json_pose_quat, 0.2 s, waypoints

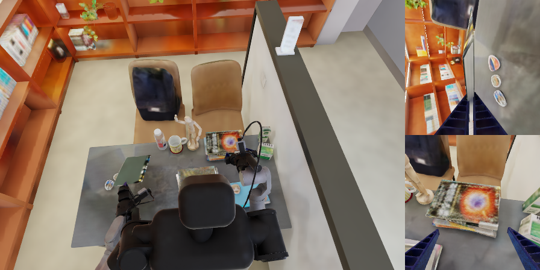R 437 -222 224, 79 11 -60, 16 -99 2, 103. L 322 375 177, 88 16 -46, -43 -16 -89, 8. Camera -90 -12 1336, 50 -3 -86, -8 -100 -2
{"right": {"position": [0.437, -0.222, 0.224], "rotation": [0.025, -0.892, -0.076, -0.446], "gripper": 0.103}, "left": {"position": [0.322, 0.375, 0.177], "rotation": [0.388, -0.676, 0.520, -0.349], "gripper": 0.008}}

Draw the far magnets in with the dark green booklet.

{"left": {"position": [0.319, 0.358, 0.173], "rotation": [0.325, -0.539, 0.613, -0.477], "gripper": 0.000}}
